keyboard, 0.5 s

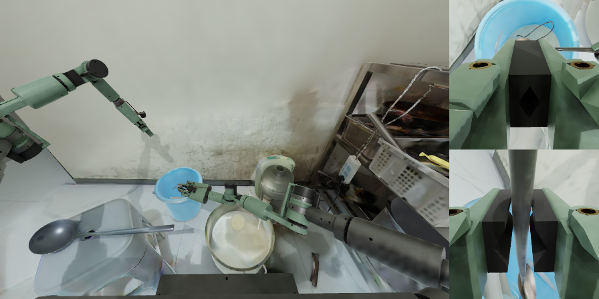R -268 679 574, -86 22 45, 32 -45 83, 10. L -409 377 689, 31 92 24, 59 1 -81, 0. Base. Camera 1123, -1 58 81, 100 2 0

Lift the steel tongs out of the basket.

R> a1 f20 s1 k1 x10 L> f1 w1
